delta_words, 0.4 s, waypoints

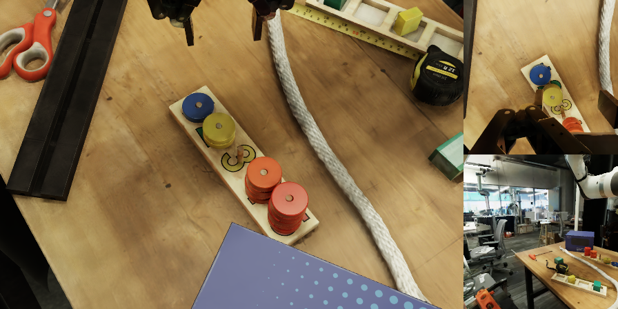R -7 437 369, 0 100 0, 100 -1 9, 58. Camera 571, 0 88 47, 100 0 0

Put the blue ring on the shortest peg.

R left 3 down 1 near 2 tipaway 0 open 1
